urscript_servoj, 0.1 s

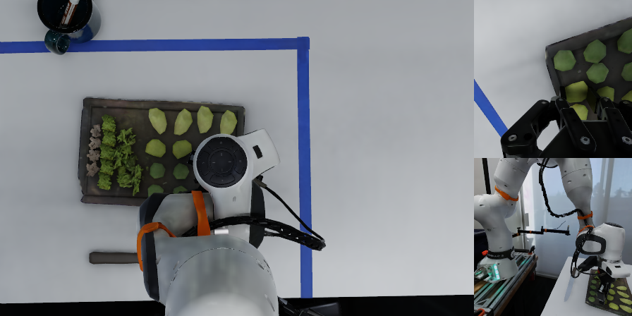R joints 2 32 -4 -134 5 167 23, 500 -20 32, 1 1 -100, 49 87 1, 37. Camera 450 -32 1117, 7 -1 -100, -15 -99 0
servoj([0.0340, 0.5627, -0.0646, -2.3363, 0.0867, 2.9133, 0.4042])
rq_move(151)

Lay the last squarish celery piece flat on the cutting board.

servoj([0.0551, 0.5796, -0.0809, -2.3244, 0.0803, 2.9093, 0.4204])
rq_move(254)
